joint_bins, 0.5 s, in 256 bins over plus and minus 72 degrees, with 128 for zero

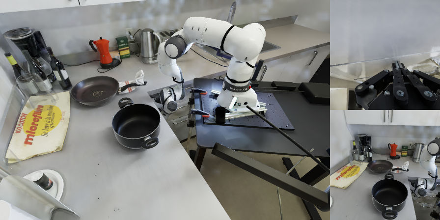R joints -24 86 -3 -93 -134 139 1, 390 -291 167, 21 -65 -73, -94 -34 3, 0. Camera 303 745 1136, 6 -73 -68, -100 -8 0

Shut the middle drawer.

129 126 128 123 128 127 129 1
